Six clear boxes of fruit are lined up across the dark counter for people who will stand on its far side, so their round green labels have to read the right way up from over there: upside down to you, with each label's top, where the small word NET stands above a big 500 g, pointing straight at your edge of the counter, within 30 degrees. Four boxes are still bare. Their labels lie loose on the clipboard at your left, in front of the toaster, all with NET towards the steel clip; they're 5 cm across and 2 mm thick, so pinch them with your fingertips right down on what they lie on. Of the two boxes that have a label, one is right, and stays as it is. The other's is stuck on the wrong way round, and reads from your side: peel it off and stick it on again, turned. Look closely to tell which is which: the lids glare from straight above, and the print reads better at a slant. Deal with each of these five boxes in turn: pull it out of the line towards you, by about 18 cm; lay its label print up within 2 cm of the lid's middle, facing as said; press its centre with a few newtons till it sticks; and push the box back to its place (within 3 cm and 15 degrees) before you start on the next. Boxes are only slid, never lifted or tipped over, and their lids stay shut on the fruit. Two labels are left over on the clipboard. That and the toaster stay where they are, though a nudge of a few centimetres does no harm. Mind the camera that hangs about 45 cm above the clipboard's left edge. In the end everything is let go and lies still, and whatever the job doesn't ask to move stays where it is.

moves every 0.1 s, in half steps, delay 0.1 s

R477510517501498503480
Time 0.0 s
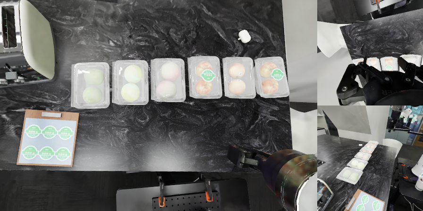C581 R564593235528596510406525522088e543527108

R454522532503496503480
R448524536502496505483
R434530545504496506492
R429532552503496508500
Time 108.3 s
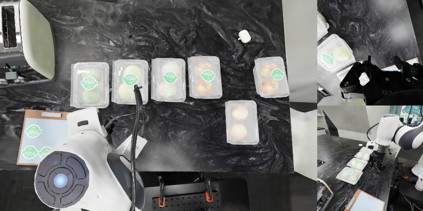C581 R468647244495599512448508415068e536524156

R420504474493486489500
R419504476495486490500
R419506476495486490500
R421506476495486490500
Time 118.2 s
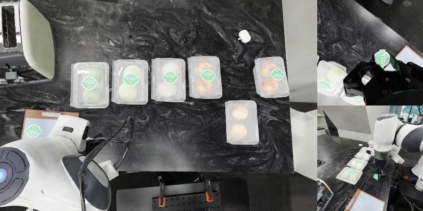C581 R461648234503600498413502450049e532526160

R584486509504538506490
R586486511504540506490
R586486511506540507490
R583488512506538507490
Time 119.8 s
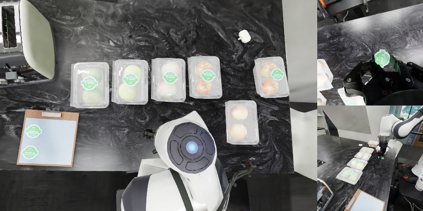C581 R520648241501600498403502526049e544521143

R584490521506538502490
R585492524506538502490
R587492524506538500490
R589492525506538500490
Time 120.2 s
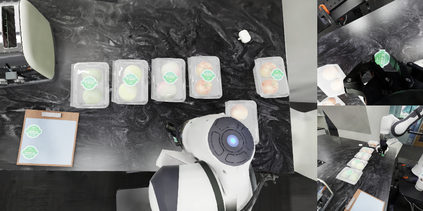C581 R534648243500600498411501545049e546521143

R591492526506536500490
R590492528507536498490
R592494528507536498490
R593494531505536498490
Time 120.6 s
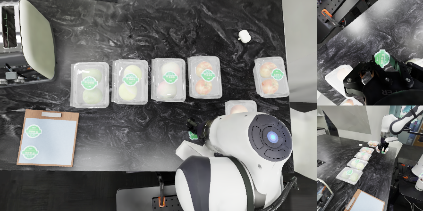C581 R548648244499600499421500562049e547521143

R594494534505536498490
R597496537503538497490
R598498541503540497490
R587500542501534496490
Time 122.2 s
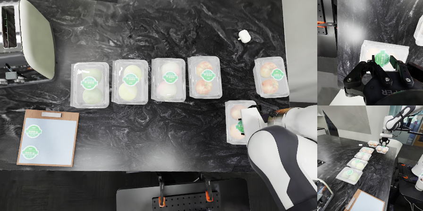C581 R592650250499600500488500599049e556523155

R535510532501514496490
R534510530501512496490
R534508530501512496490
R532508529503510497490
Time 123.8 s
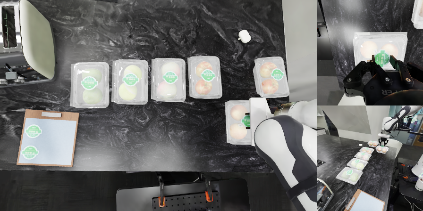C581 R599653255500600501502499600049e559526162

R500498496
R500498496
R500498496
R497498497
R497498497
R497498497
R497498497
R497498497
R497498497
R497498497
R499498497
R499498497
R499498497
R499498497
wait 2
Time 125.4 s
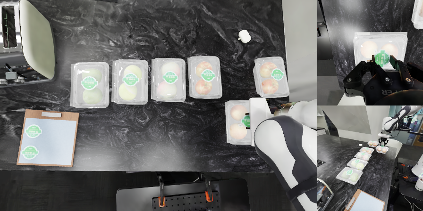C581 R599653255500600501502499600049e559525161

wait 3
R498502499500498500490
R496504499
R496510499
R496516500
R497514503
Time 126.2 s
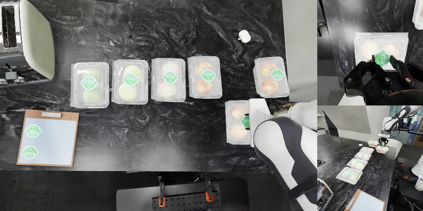C581 R599653254500600501501499600049e559525161

R499516504
R500520506
R500518506
R500522506
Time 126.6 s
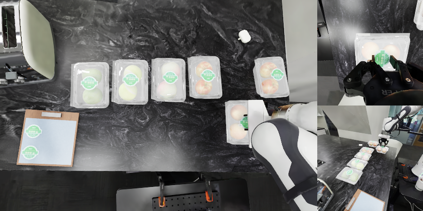C581 R598654254500600501501499600049e559525161

R501526509
R501526509
R500500500
hold
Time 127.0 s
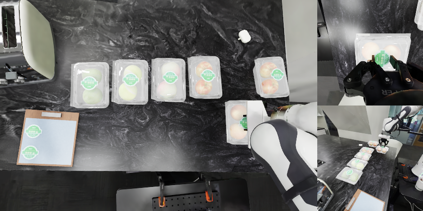C581 R598655253500600502501498600049e559525161

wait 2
R500500500500500500520
R500500500500500500520
R500500500500500500520
R500500500500500500513
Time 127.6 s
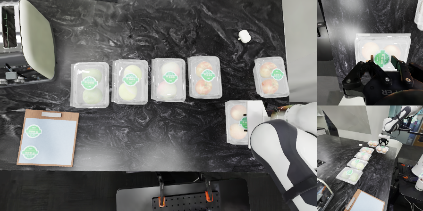C581 R598655253500600502501498600059e559525161

hold
hold
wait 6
R503484497498494499500
R507466494498488499500
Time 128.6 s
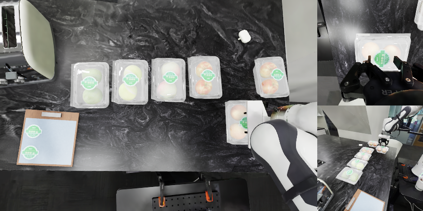C581 R598655253501600502501498600068e558525161

R511468487494474498500
R516472480491460496500
R519482477488452498500
R521492478488450498500
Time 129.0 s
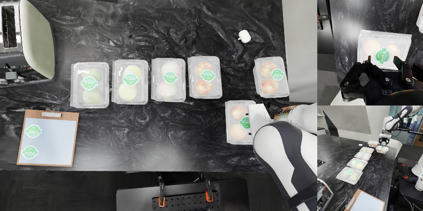C581 R600651252503600500488500599068e558525159

R523496479487448499500
R526496478485448499500
R527496478485448499500
R529494481485448501500
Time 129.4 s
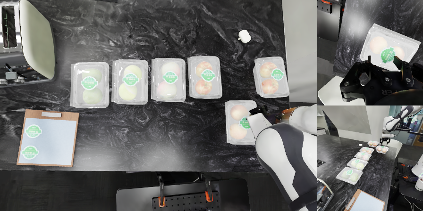C581 R602651248505600496463506593068e558524158

R525504486489462502500
R521512491491474501500
R517518494493484502500
R514524497495490502500
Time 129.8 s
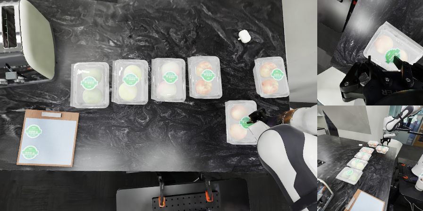C581 R604651246507600493447510585068e558524158

R511528498495494502500
R511530500
R512530502
R513528505
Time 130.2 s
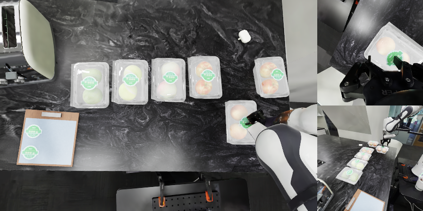C581 R604654245506599491446511583068e559525160

R512522507
R512522507
R512522507
R512522507
R512522507
R512522507
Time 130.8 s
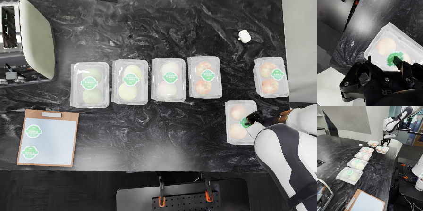C581 R604654245506599490445511583068e559525160

R512520507
R512520507
R512520507
R512520507
R506492502
R501464498
R500464477499482502500
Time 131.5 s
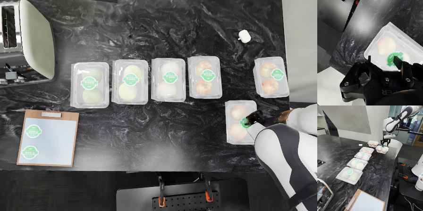C581 R604654245506599491445511583068e559525160

R497468456496466505500
R494476436495454509500
R491486422494448511500
R487490416494446511500
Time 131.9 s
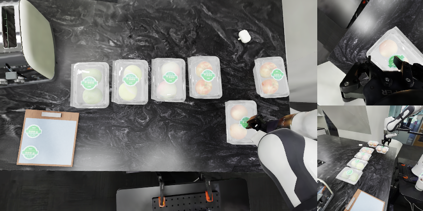C581 R604652241506599490432511572068e558524156

R483490416493446512500
R481490420496444511500
R480490422496444511500
R482506433498444512500
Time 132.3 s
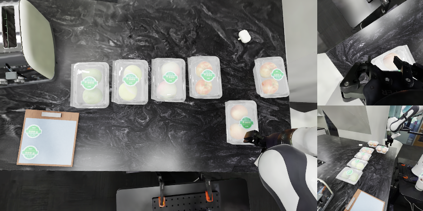C581 R603653231504599488414509550068e556522149

R486522448498444512500
R491538469498444512500
R495552490499444513500
R499556519499448513500
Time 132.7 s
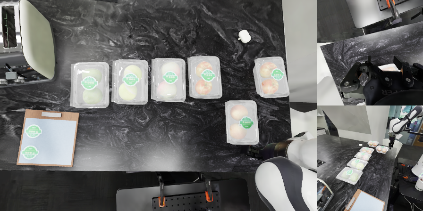C581 R601656223501599486403505524068e555522146

R500562545499454513500
R498546574501470509500
R498530600500484506500
R499514615500492504500
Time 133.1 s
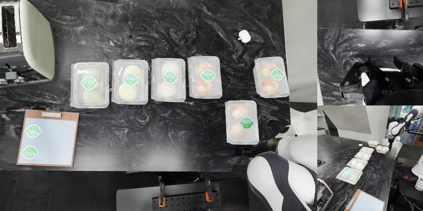C581 R601663226501599486400501502068e558523153

R498508623500496504500
R496506623
R494504622498500506500
R494504622497502507500
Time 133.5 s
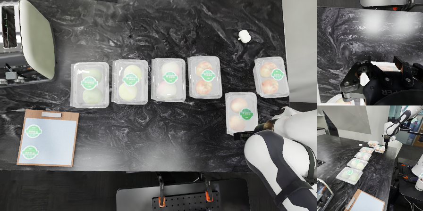C581 R601664240502599487400502498068e560526164

R492504623497502507500
R492506623498504506500
R490506622498504506500
R488506622498504506500
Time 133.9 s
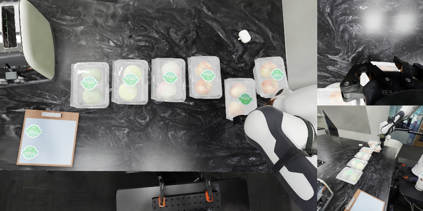C581 R602664255502599487400501497068e562531174

R489506603498504506500
R489506603498506506500
R488504605498506506500
R488502583498506506500
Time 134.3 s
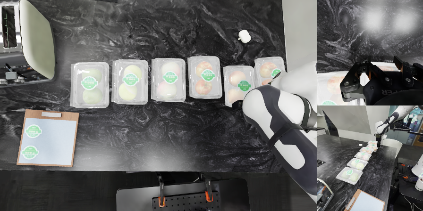C581 R602665268502599487400502496068e563536182

R487502562500506506500
R487464529502506507500
R486424508504506506500
R499392521516506502500
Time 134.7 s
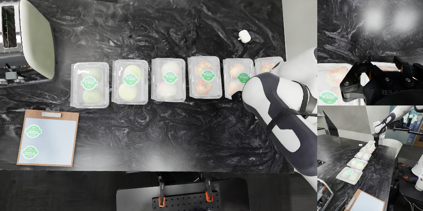C581 R602664275502599487400502496068e564539186

R512372537529506498500
R527400553534504496500
R540440564536504496500
R545480568533504498500
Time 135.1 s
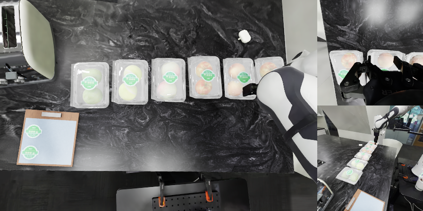C581 R606648282506600499400506497068e562535180

R550504572530502499500
R554512578529500498500
R555514585529500498500
R557510592531500497500
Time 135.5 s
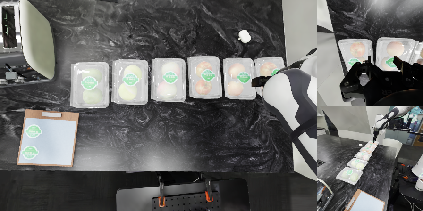C581 R614647291510598514401510500068e564536181

R559508599531500497500
R559506599531500497500
R560506602531500497500
R558506601531498497500
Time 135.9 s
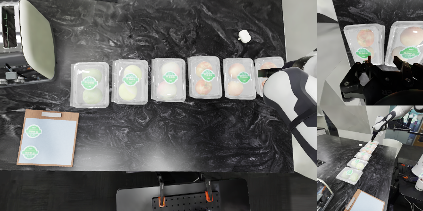C581 R622648302514595529401515502068e567540186

R556506596529498498500
R544506581523498500500
R537504572522500500500
R531502565519500501500
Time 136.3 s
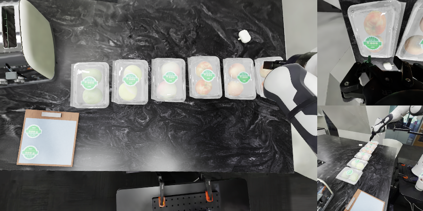C581 R630649312517590540402517503068e572545190

R527500559519498501500
R523500552517498500500
R522500545515498501500
R519500541512500502500
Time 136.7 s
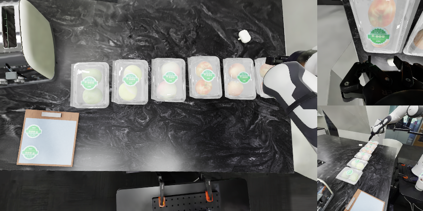C581 R634649317519587546402519504068e574549193

R517500539512500502500
R516498538512500502500
R516500538512500502500
R513500533512498502500
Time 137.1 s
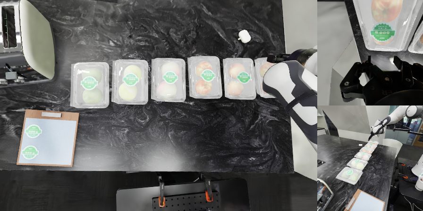C581 R636649320520585549402520505068e576551194

R509500527509498504500
R506500524507500503500
R505498521506500502500
R503496520506500502500
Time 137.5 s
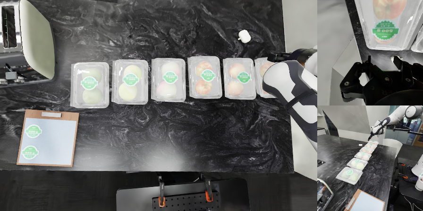C581 R637650322520584551402520505068e577552195

R504496519506500502500
R503498516
R502500511
R502502505
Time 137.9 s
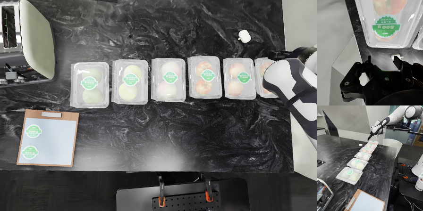C581 R637649324519583552402519506068e577553195

hold
hold
hold
hold
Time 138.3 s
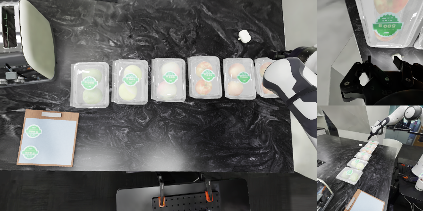C581 R637650324519583553402519506068e578554196

hold
R493516523499492502500
R489532547499486502500
R489558551499486502500
R494582549497488501500
R500580504497494501500
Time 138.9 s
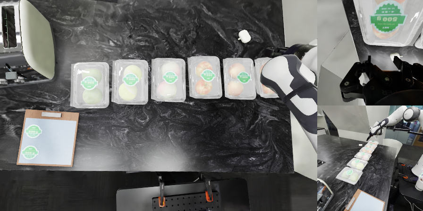C581 R635654329516582555402519501068e580558198

R506566468
R509540454
R507518430
R500506410
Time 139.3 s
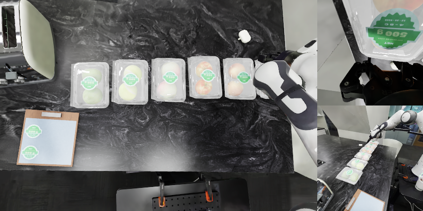C581 R637663328515582555402519499068e583563199

R494504386
R492504369493498502500
R487506358491498501500
R484508355491498501500
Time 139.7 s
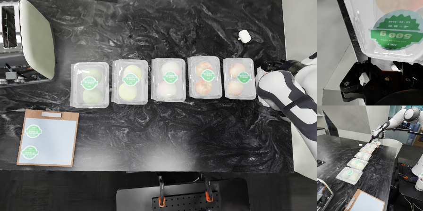C581 R640663319515580557402519500068e587558194

R482508356491498501500
R481508364491498501500
R480508377491498501500
R479508392491498501500
